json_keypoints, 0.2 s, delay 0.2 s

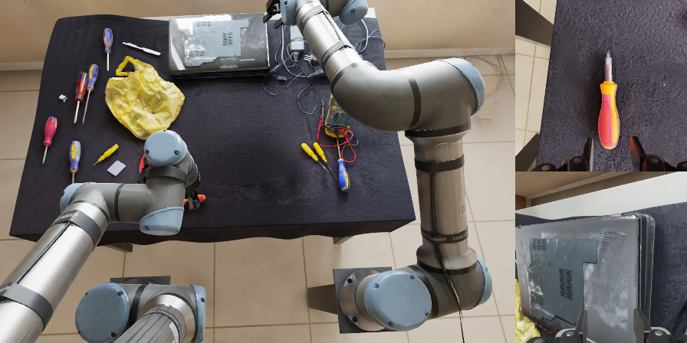R 850 -91 115, 5 65 -76, 5 -76 -64, 45. L 293 152 67, 0 0 -100, 98 18 0, 37. Camera 23 -15 953, 35 -1 -94, -4 -100 0
{"right": {"points": [843.9, -168.4, 206.0, 848.0, -66.0, 135.5, 851.5, -115.7, 93.6]}, "left": {"points": [293.0, 152.6, 186.6, 321.5, 157.2, 66.7, 265.5, 147.1, 66.5]}}

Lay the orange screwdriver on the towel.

{"right": {"points": [844.1, -168.3, 206.0, 848.0, -65.9, 135.5, 851.5, -115.8, 93.5]}, "left": {"points": [292.3, 152.8, 153.9, 319.6, 157.3, 33.9, 264.9, 147.5, 33.9]}}
